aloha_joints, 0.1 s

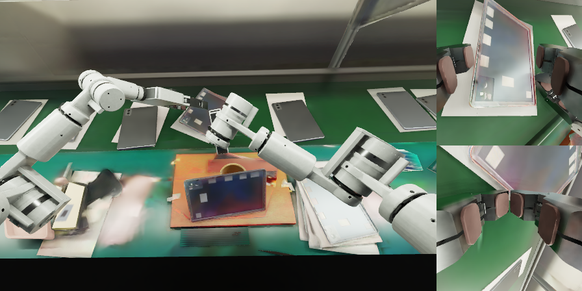R joints 156 -104 -149 -57 10 81 -42, 710 -7 16, 72 -2 -69, 69 14 71, 14. L joints -126 -79 133 -87 -36 59 -27, 768 104 87, 50 -54 -68, -41 -84 37, 102. Torso joints 254. Base. Head 0 54. Camera 63 -1 748, 59 0 -81, -1 -100 -1
[-2.195, -1.379, 2.326, -1.516, -0.631, 1.022, -0.474, 1.00, 2.728, -1.815, -2.607, -1.001, 0.178, 1.410, -0.733, 0.14, 0.254, 0.000, 0.000, 0.000, 0.000, 0.948]

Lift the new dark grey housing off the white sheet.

[-2.207, -1.360, 2.267, -1.504, -0.758, 1.010, -0.431, 1.00, 2.728, -1.821, -2.605, -1.001, 0.175, 1.406, -0.725, 0.13, 0.254, 0.000, 0.000, 0.001, 0.000, 0.947]
